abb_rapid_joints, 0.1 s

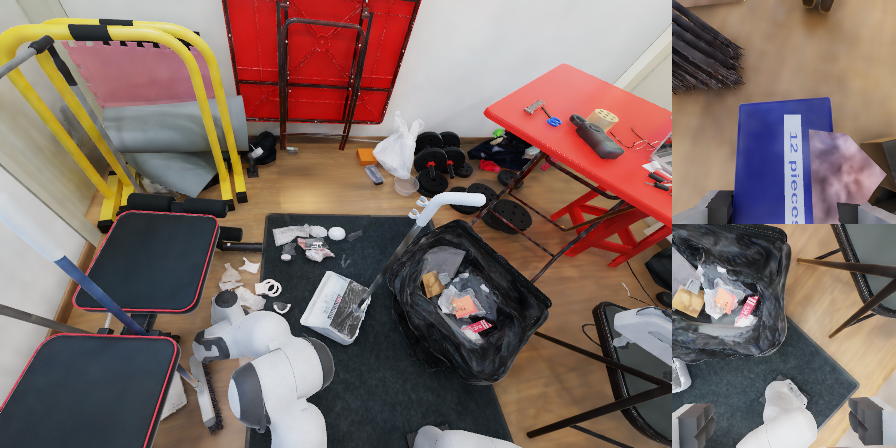R joints -21 -39 -16 -97 -11 60 56, 152 -472 694, 0 0 -100, -76 -64 0, 78. L joints -11 37 31 -124 -12 157 -34, 510 481 47, -6 22 -97, 97 25 0, 48. Camera 177 237 1203, 56 -21 -80, -17 -98 13
T_ROB_R: MoveAbsJ [-20.9,-39.0,-15.6,-97.3,-11.2,60.0,56.2], vmax, fine, tool0;
T_ROB_R: g_MoveTo 78.0;
T_ROB_L: MoveAbsJ [-10.9,36.9,30.7,-124.3,-12.0,156.6,-33.5], vmax, fine, tool0;
T_ROB_L: g_MoveTo 48.3;

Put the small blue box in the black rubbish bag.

T_ROB_L: MoveAbsJ [-16.1,29.7,36.2,-127.1,-8.7,151.8,-35.7], vmax, fine, tool0;
T_ROB_L: g_MoveTo 50.2;
